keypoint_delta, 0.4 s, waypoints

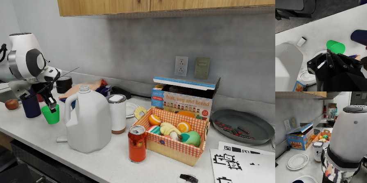R -395 354 656, 1 97 23, -71 -15 68, 3. Camera 448, 0 38 93, 100 1 0

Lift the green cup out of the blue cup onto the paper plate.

R495513511496498509502498503
